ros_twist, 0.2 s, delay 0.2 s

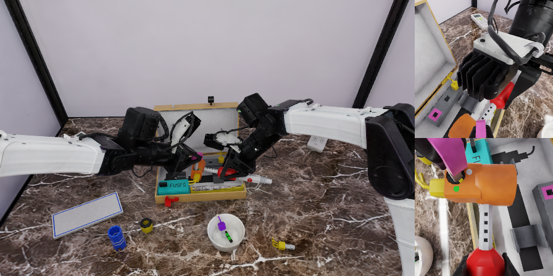R 358 -44 93, -2 61 -79, 98 -15 -14, 30. L 355 31 153, 41 -76 -50, -85 -52 9, 7. Camera -169 -1 663, 76 0 -65, 0 -100 -1

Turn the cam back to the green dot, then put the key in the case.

right_twist: {linear: {x: -0.003, y: 0.004, z: 0.000}, angular: {x: 0.00, y: 0.00, z: 0.00}}
right_gripper: {position: 0.017}
left_twist: {linear: {x: 0.003, y: 0.001, z: 0.000}, angular: {x: -0.08, y: 0.07, z: -0.60}}
left_gripper: {position: 0.001}
